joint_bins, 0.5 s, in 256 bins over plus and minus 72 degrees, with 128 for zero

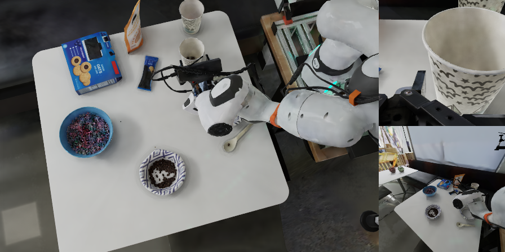R joints -104 -58 118 -141 -20 146 -52, 431 -150 73, -2 -90 -43, -100 2 0, 89. Camera 590 391 1126, -7 -28 -96, -97 26 0

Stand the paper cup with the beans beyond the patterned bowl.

126 127 128 128 127 131 128 255
